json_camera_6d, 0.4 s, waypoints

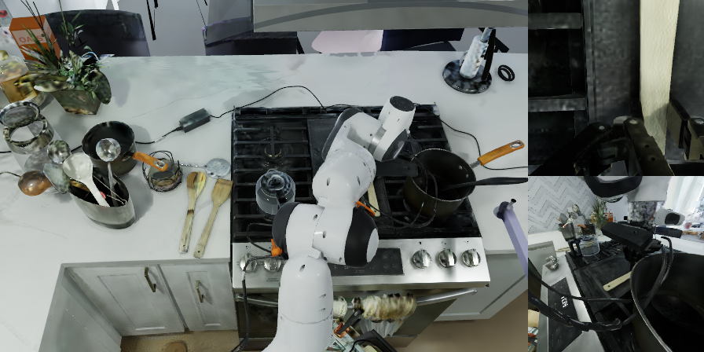R 345 8 1433, -5 59 81, -100 -2 -5, 22. Camera 1206, 0 -59 -81
{"arm": {"position": [0.345, 0.008, 1.433], "rotation": [0.018, 0.810, -0.587, -0.999, -0.016, -0.052], "gripper": 0.022}}

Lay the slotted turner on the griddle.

{"arm": {"position": [0.345, 0.006, 1.432], "rotation": [0.019, 0.809, -0.587, -0.999, -0.014, -0.052], "gripper": 0.000}}
